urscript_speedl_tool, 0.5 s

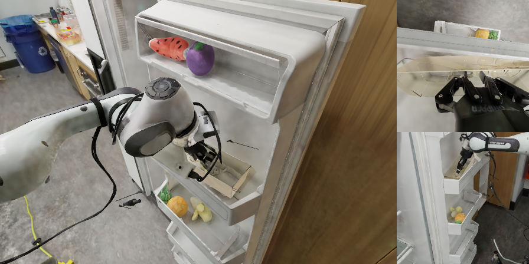R -8 549 496, 21 94 27, -77 -1 63, 41. Camera 915, -2 65 76, 100 3 0

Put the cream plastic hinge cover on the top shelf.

speedl(in_tool([0.001, 0.000, 0.003, 0.00, 0.00, 0.00]), a=5)
rq_move(251)
